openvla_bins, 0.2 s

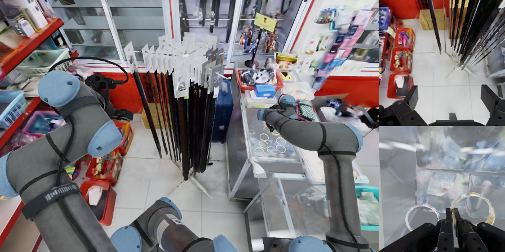R 608 32 1370, 1 63 78, 100 -4 1, 5. L -267 -27 682, 1 16 99, 100 6 -1, 87. Camera 1142, -1 -63 -78

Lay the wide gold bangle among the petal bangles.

115 153 114 128 128 128 0 128 128 128 128 128 128 255
